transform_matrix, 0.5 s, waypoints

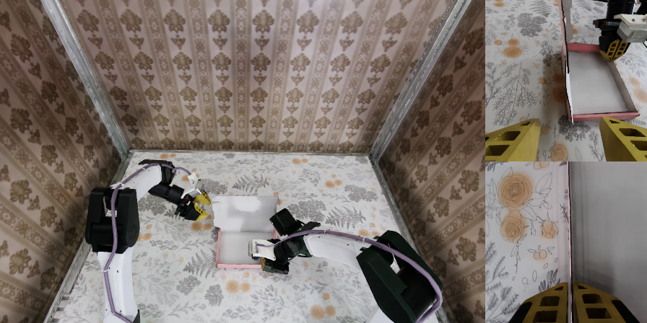R 224 -55 25, -6 50 -86, 100 1 -7, 1. L 374 144 118, -16 -87 -47, -98 8 19, 46. Camera -81 7 856, 67 2 -74, 3 -100 0
right matrix: 0.024 0.998 -0.064 0.224 0.867 0.011 0.499 -0.055 0.498 -0.067 -0.864 0.025; gripper: 0.001
left matrix: 0.127 -0.979 -0.157 0.374 -0.487 0.076 -0.870 0.144 0.864 0.187 -0.467 0.118; gripper: 0.046

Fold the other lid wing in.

right matrix: 0.026 0.997 -0.067 0.223 0.867 0.011 0.499 -0.056 0.498 -0.071 -0.864 0.025; gripper: 0.000
left matrix: 0.175 -0.972 -0.157 0.373 -0.425 0.069 -0.902 0.140 0.888 0.225 -0.401 0.126; gripper: 0.047
